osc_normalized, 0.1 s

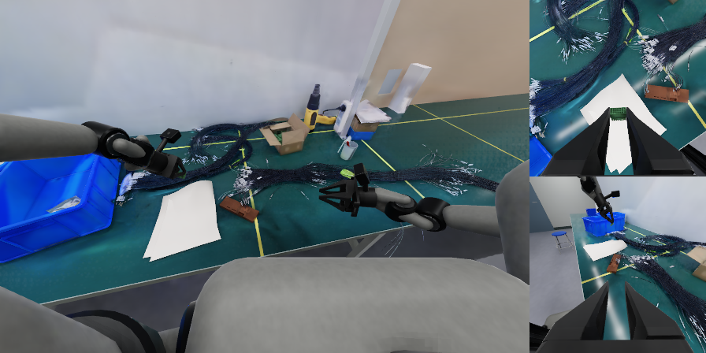R 381 -120 186, 26 94 -22, 96 -26 0, 25. L 476 348 191, 50 -18 -85, -33 -94 0, 24. Base. Camera 63 58 592, 69 0 -72, 0 -100 0

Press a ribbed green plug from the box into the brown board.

[0.000, 0.000, 0.000, 0.000, 0.000, 0.000, 0.43, 0.000, 0.000, 0.000, 0.000, 0.000, 0.000, 1.00, -0.028, 0.013, 0.006]
